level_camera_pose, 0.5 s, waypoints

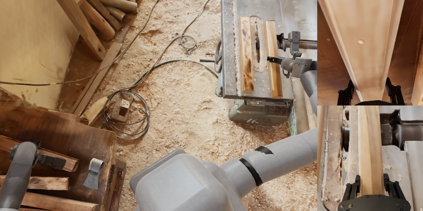R 601 967 582, 8 77 63, 100 -5 -7, 45. L -545 949 99, -40 91 12, -30 0 -96, 61. Camera 1003, 0 95 32, 100 0 0
R650742395508577563600495493045 L364737275460591512470500404061

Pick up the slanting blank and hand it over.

R650743395508578562600495493072 L364739275460591513470500404013
